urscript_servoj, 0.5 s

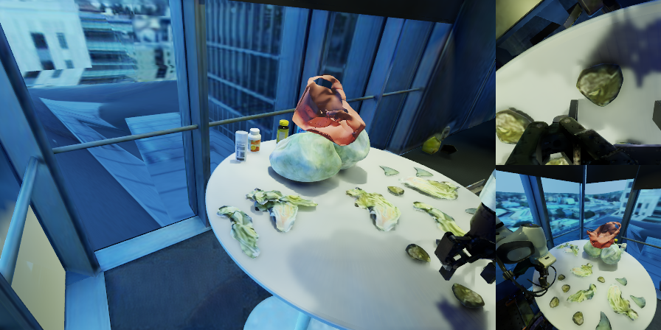R joints 19 4 -13 -166 7 167 35, 338 17 46, -1 -2 -100, 58 81 -2, 75. Camera 312 557 444, 73 -48 -48, -53 -85 5
servoj([0.3284, 0.0752, -0.2283, -2.8904, 0.1248, 2.9129, 0.6162])
rq_move(37)

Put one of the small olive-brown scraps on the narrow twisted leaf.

servoj([0.2740, 0.1087, -0.1272, -2.9527, 0.3082, 3.0226, 0.3507])
